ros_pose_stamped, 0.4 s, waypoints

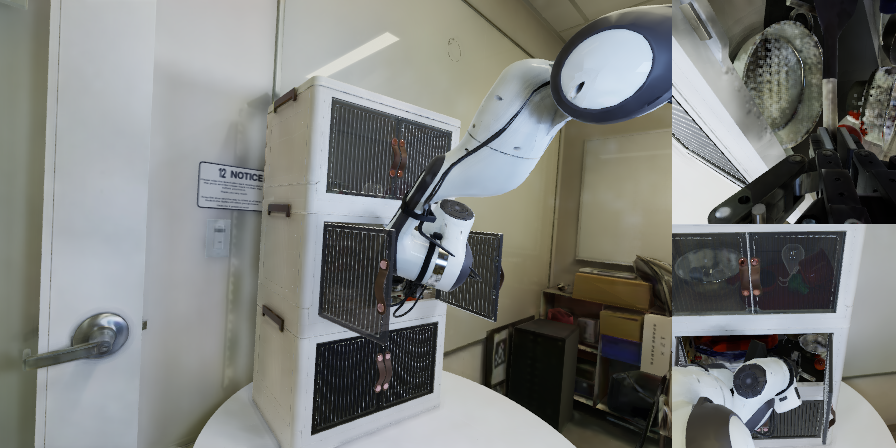R 761 -127 336, 65 -35 -68, 56 -39 73, 9. Camera 143 555 536, 82 -57 -3, -57 -82 6
pose: {position: {x: 0.7613, y: -0.1266, z: 0.3358}, orientation: {x: 0.806, y: 0.436, z: 0.219, w: 0.335}}
gripper: {position: 0.0092}

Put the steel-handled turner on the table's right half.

pose: {position: {x: 0.7115, y: -0.1220, z: 0.3588}, orientation: {x: 0.846, y: 0.394, z: 0.221, w: 0.284}}
gripper: {position: 0.0001}
